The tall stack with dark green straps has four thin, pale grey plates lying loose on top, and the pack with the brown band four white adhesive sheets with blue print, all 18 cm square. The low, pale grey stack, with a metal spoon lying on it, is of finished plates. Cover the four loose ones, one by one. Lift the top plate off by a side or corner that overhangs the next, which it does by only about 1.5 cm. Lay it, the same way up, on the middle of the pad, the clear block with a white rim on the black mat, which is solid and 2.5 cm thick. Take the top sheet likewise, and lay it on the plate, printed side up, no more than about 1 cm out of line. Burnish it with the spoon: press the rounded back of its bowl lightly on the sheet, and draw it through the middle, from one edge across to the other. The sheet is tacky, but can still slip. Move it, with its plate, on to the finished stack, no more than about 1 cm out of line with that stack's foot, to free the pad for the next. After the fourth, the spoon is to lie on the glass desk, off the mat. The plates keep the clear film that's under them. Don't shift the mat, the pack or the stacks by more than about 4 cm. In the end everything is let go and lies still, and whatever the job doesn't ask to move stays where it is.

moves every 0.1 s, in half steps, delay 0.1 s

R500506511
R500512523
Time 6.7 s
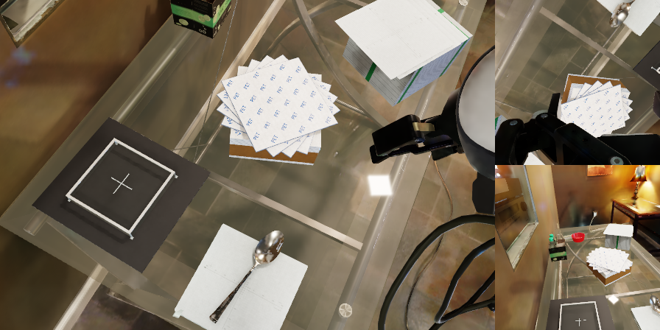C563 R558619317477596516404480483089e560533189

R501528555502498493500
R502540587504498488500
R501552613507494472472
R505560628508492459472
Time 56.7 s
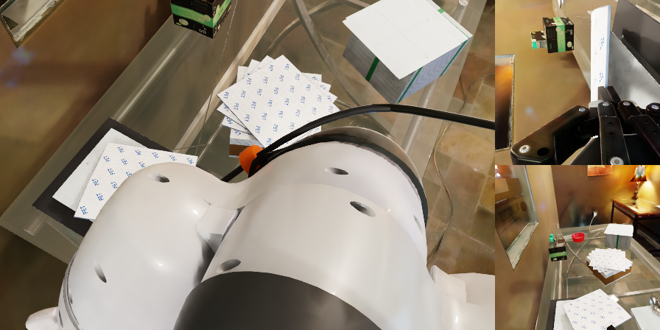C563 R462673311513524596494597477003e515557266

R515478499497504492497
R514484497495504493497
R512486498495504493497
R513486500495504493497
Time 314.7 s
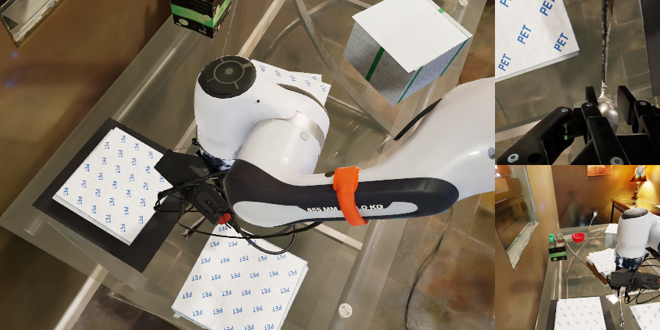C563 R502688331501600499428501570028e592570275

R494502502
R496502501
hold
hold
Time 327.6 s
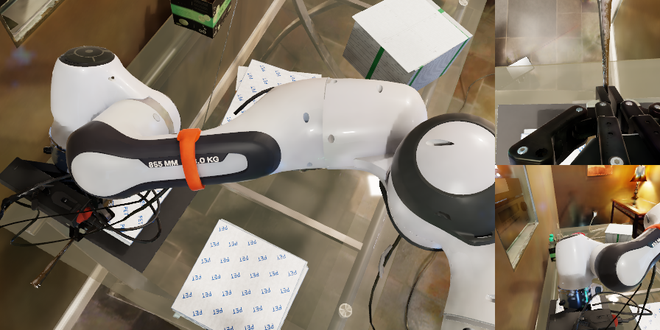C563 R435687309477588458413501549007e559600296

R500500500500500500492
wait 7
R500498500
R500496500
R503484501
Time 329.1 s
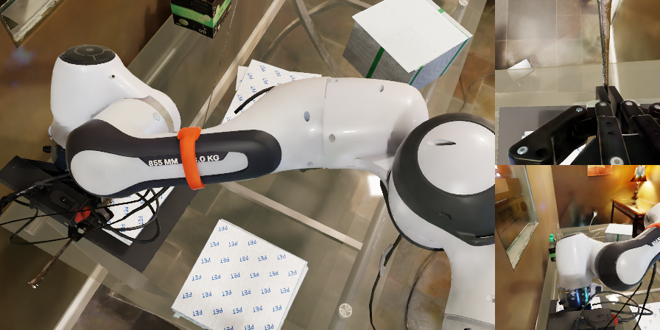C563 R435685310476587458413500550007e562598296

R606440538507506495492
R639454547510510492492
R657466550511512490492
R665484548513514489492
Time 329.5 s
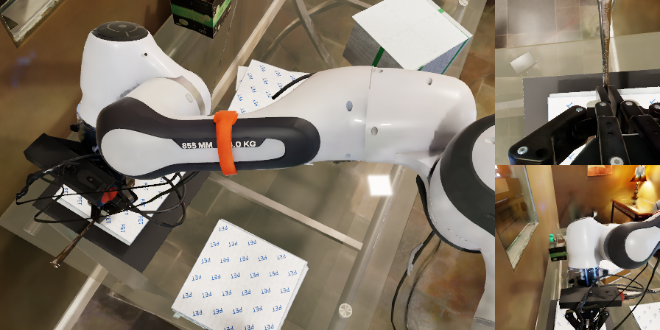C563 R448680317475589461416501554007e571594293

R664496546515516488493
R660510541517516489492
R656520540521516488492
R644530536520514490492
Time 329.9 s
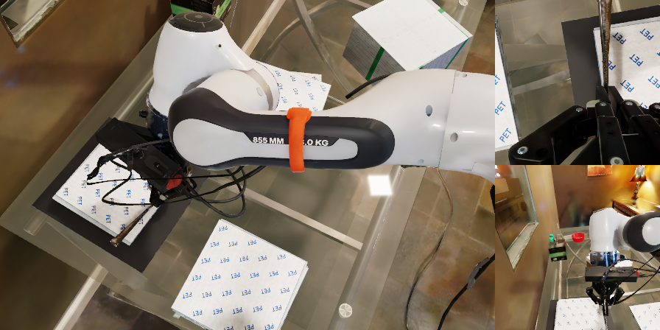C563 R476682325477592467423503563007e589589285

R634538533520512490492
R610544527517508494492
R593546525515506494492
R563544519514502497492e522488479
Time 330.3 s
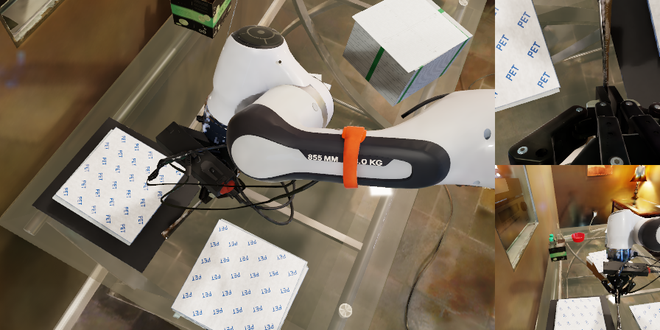C563 R496690329478594473427503569007e599588279

R542542516512500498493
R522530513510498498493
R509518514510496498492
R502504512510496498493
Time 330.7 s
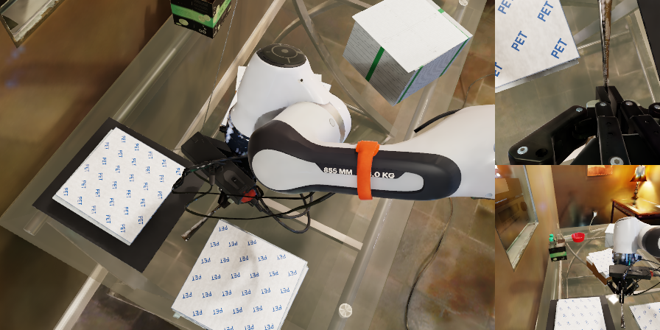C563 R501697330478594474429503570007e601589277

R500500513510496498493
R500498513509496497492
R500498513509496497493
R500498513509494497493
R500498513509494497493
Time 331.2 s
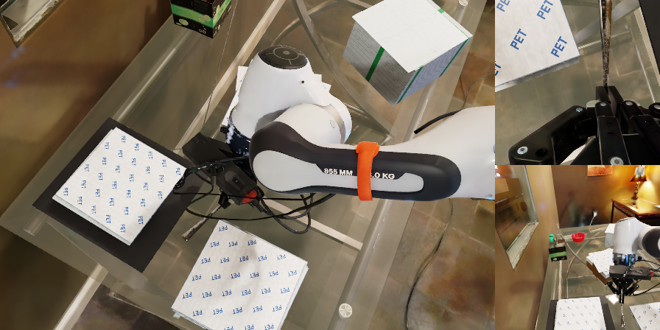C563 R501697330478594474429502570007e601589277

R500498511509496497493
R500496506506498498493
R501496504
hold
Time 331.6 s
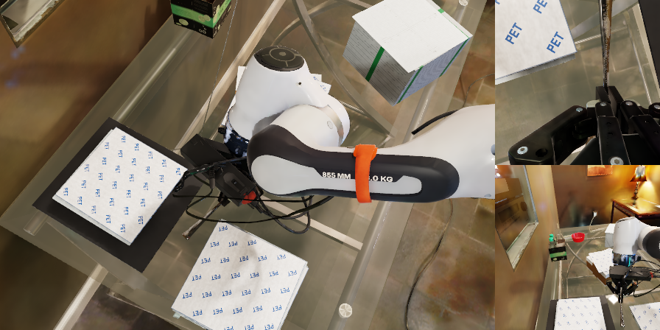C563 R501697331479595477427500568007e601588277

hold
hold
hold
R497500497
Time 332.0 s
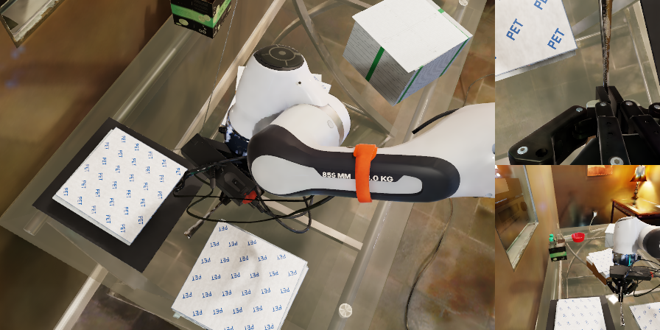C563 R501697332480595478427501568007e601587277

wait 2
R497500499500502500521
R497500499500502500521
R497500499500502500520
R500500500500502500512
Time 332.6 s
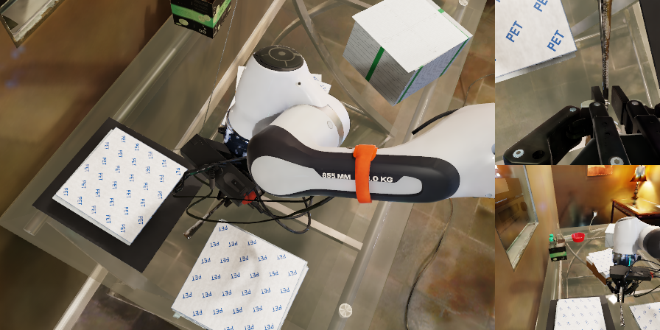C563 R501697331480595478427500568025e601587277

hold
hold
hold
hold
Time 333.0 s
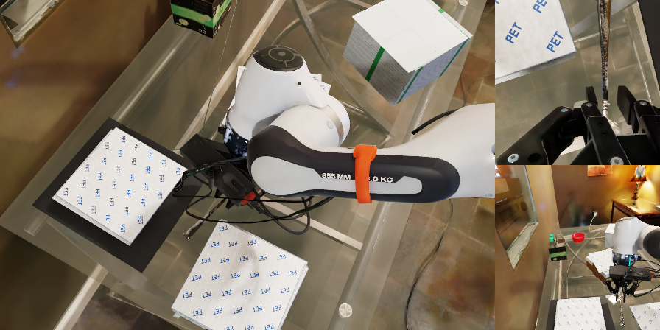C563 R501697331479595478428500569028e601587277

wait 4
R498488501
R496474500
R480452497502492495500
R464432494504484492500
R446428488506470481500
R432432485508456469500
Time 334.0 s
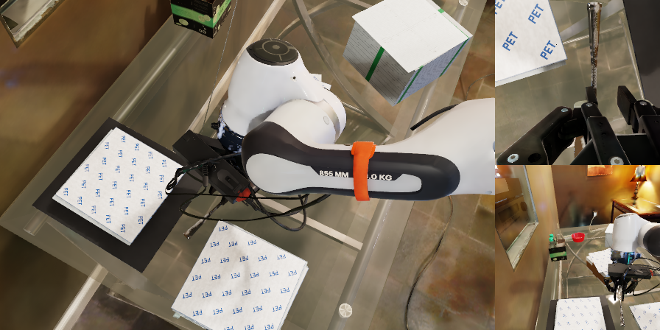C563 R497692332480596480425499566028e598585278

R426446485511446462500
R427454493514440457500
R437462502516438456500
R447466507517436455500
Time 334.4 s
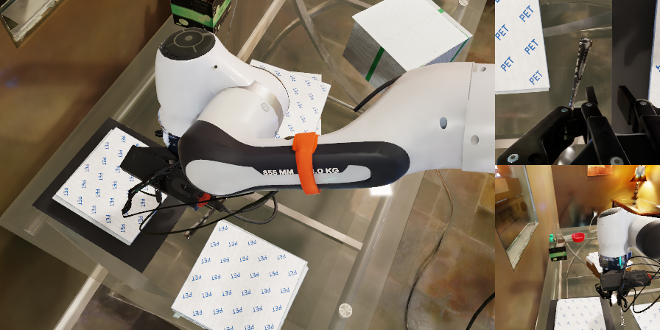C563 R485685327500599483412508547028e584579284

R455470510516436458500
R459476511516436458500
R461478510514436457500
R460480508514438457500
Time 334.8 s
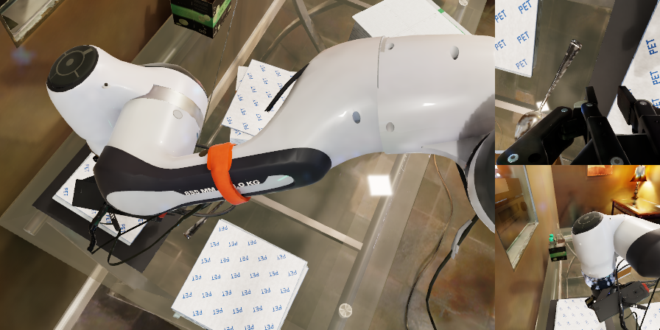C563 R475681326523597497405523520028e564574287

R459480505513438455500
R458480503513438455500
R457482499513436455500
R457482499513438455500
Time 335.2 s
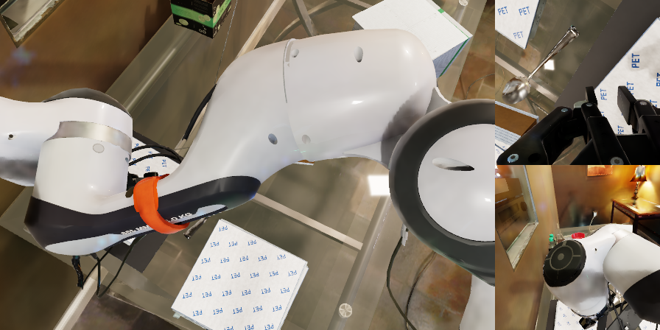C563 R467680324539591516409541494028e547572287

R456484495513438455500
R455486493514438452500
R452490490514438452500
R448492487514440452500
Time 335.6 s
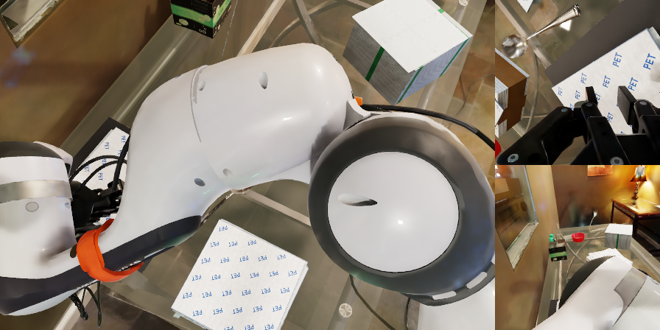C563 R458679322547580538424558472028e533571285

R446494482514442452500
R443498479512442453500
R442504475511448455500
R443510472510452458500
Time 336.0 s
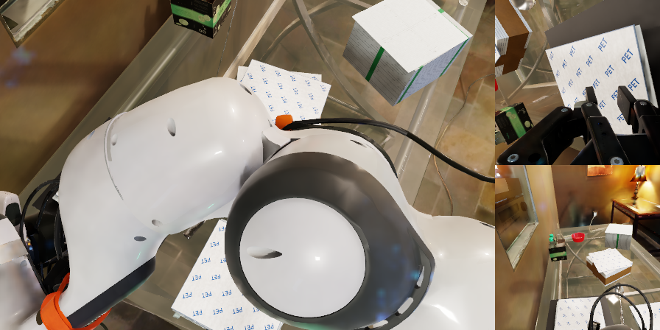C563 R448679318546566560447574459028e520573280

R445518471508462463500
R447526473505470468500
R459538481502482476500
R469546490499492481500
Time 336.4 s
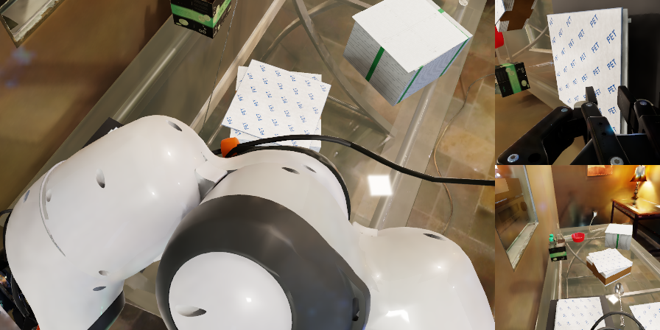C563 R438680312539555574467583455028e509575276

R486544503498498484500
R498540511496500484500
R503532509495502487500
R506524504495502487500
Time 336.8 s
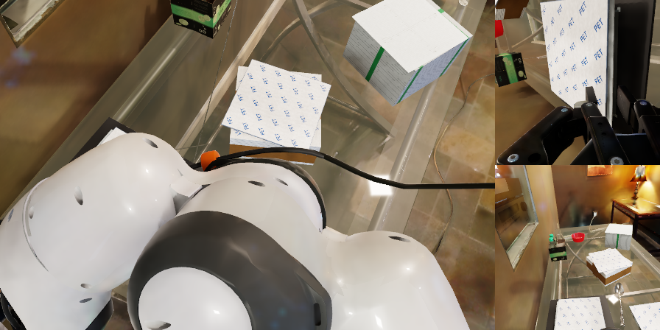C563 R436683313539554575469584456028e506578275

R504518499495502487500
R503516497495500487500
R505516496496500489500
R504518494496500489500
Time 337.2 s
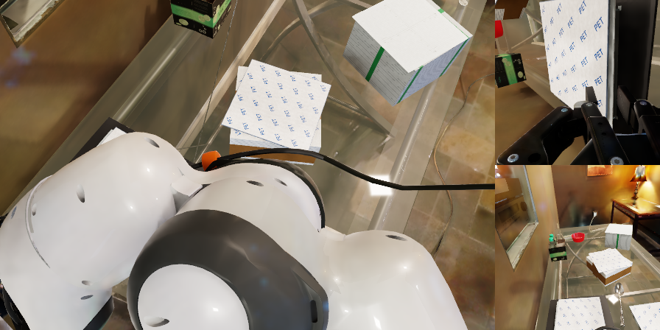C563 R436684314540553575470584455028e506579275

R502516495497500491500
R500512496497502492500
R499506498
hold
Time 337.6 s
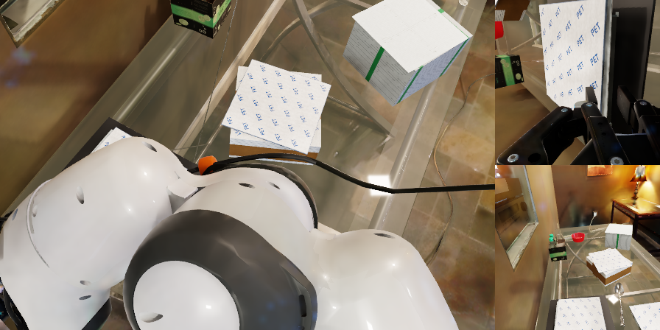C563 R437686313542553574474585454028e505581276

hold
R500496500
R499496498
R501496497
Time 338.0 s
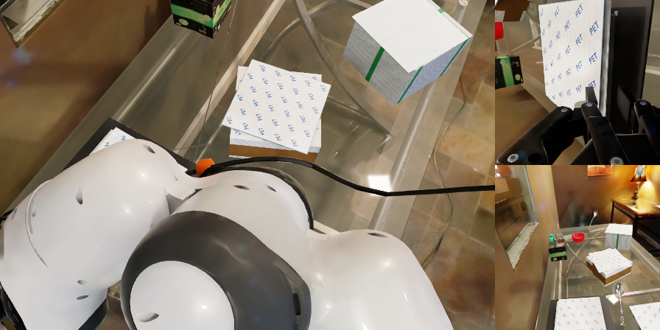C563 R436686313543553573474585454028e504582276

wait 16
R506506511
R513514523
R519522534
R520530544501498502500
R515534541
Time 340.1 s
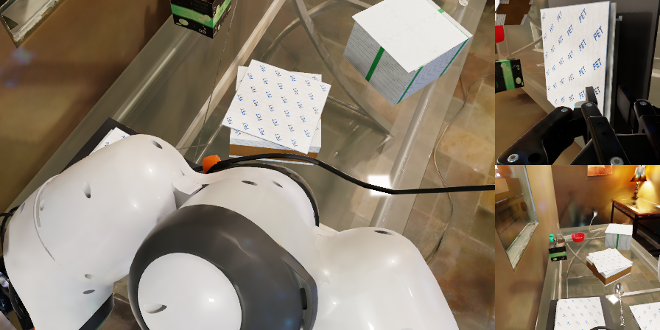C563 R439687315544553573474585454028e506582277

R509534537500494504500
R501528525499494503500
R496524518
R492520512
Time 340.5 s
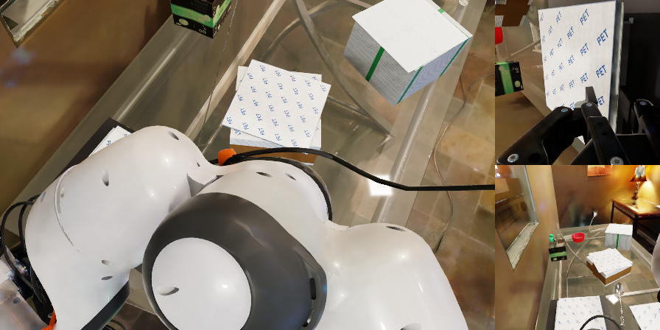C563 R443690320544553573474585454028e508583279

R488516509
R488516507
R488516507
R488516507
R488516507
R489514506501496502484
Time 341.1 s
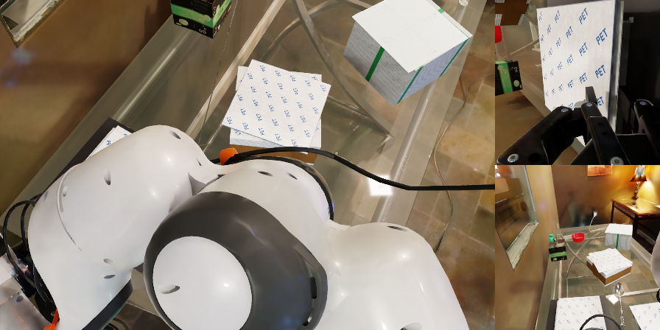C563 R442690321543553573474585454028e508583279

R493510505500498500484
R494508500500500500486
R496504500
R496504500
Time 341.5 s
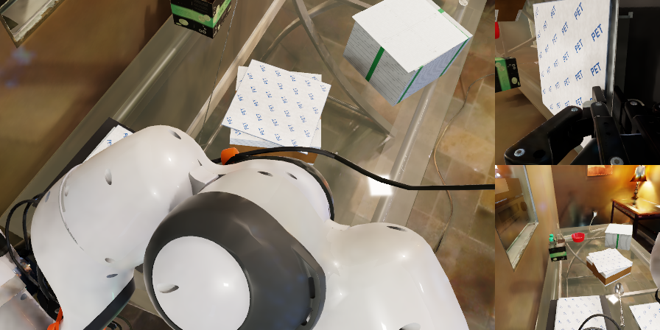C563 R442691321542553574474585454014e508583279

R496504500
R496504500
R496502500
R496502500
R497502499
hold
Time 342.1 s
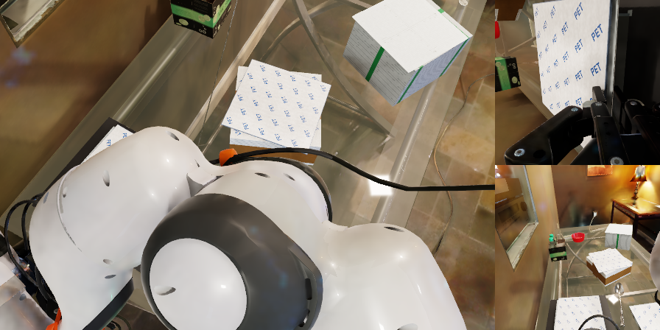C563 R441691322542553574474585454014e508583279

R499500498500500500486
R499498498500500500486
R501496497500500500486
R501494497
